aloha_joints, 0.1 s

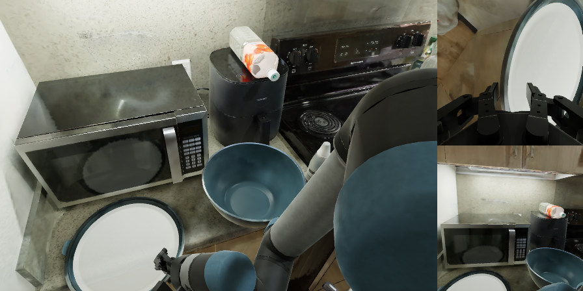R joints -150 -58 135 -206 -93 -84, 416 373 22, 57 26 -78, 72 29 63, 40. Camera 124 418 683, 61 -42 -67, -57 -82 0
[-2.623, -1.013, 2.354, -3.594, -1.632, -1.465, 0.47]

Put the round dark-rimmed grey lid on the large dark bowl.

[-2.576, -0.915, 2.363, -3.807, -1.707, -1.393, 0.00]
